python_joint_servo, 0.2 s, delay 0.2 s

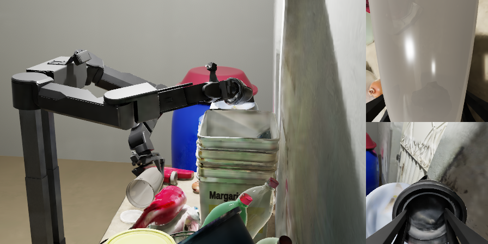R joints -87 12 82 -57 -63 19 7, 651 100 409, 50 85 -15, 83 -43 36, 51. L joints 58 -31 -103 110 24 9 -52, 367 19 54, 48 -38 -79, -86 -6 -50, 79. Camera 956 -1675 882, -25 91 -31, 96 27 0
right.servo_j([-1.515, 0.214, 1.425, -0.991, -1.092, 0.334, 0.120])
right.gripper.move(0.051)
left.servo_j([1.016, -0.542, -1.800, 1.922, 0.420, 0.163, -0.916])
left.gripper.move(0.079)

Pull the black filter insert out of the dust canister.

right.servo_j([-1.634, 0.223, 1.628, -1.030, -0.523, 0.223, -0.142])
right.gripper.move(0.092)
left.servo_j([1.016, -0.541, -1.800, 1.922, 0.420, 0.163, -0.916])
left.gripper.move(0.038)
